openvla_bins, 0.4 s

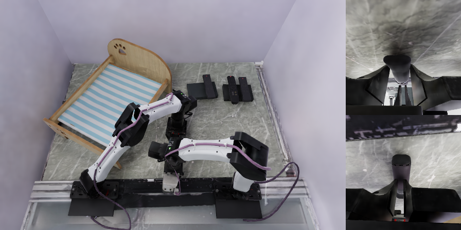R 3 207 931, -3 50 87, -100 -7 0, 12. L 11 127 1013, -5 69 72, 99 12 -5, 41. Camera 958, 2 -50 -86

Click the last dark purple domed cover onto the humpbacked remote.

117 112 117 143 116 136 32 128 128 128 128 128 128 0
